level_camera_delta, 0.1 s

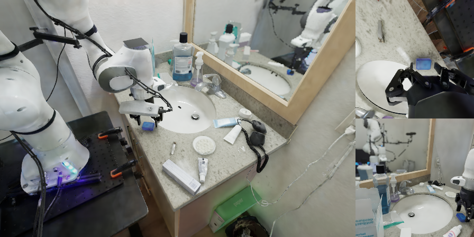R -121 549 522, 0 100 0, -99 0 12, 73. Camera 572, 1 70 71, 100 -2 0

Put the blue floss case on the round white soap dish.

R498506500500500500499
